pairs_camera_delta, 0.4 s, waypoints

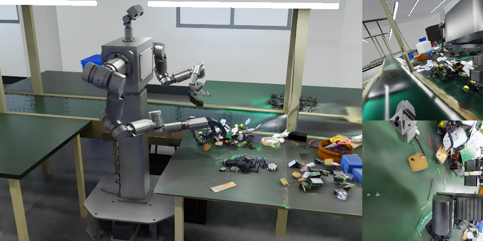R 146 94 2062, 30 82 49, -89 7 45, 113, tips -60 -33 151, -97 -161 147, -72 -181 144, -6 -90 64. L 159 -158 2402, 91 41 -2, -16 32 -93, 129, tips -62 47 147, -95 192 126, -74 219 119, -11 105 32. Base. Camera 867, 0 -94 -34

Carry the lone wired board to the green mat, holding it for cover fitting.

R: position x=+2 y=+0 z=-1 rotation rx=+0.1 ry=+0.0 rz=-0.1 grip=+2 thumb thumb_x=+0 thumb_y=+0 thumb_z=+0 index index_x=+0 index_y=+0 index_z=+0 ring ring_x=+0 ring_y=+0 ring_z=+0 | L: position x=+0 y=+0 z=+0 rotation rx=-0.1 ry=+0.0 rz=+0.0 index index_x=+0 index_y=+0 index_z=+0 | base forward=-8 left=+3 turn_left=+0.0
